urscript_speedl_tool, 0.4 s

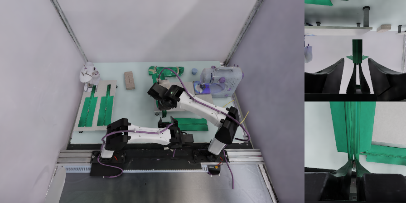R 50 762 421, -4 85 52, 99 -3 12, 8. L 62 800 355, -8 67 74, -99 1 -12, 54. Camera 958, -2 86 51, 100 2 0

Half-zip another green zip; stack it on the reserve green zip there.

speedl(in_tool([0.000, 0.000, 0.000, 0.00, 0.00, 0.00]), a=5) # right
rq_move(249) # right
speedl(in_tool([0.001, 0.000, 0.001, 0.00, 0.00, 0.00]), a=5) # left
rq_move(96) # left
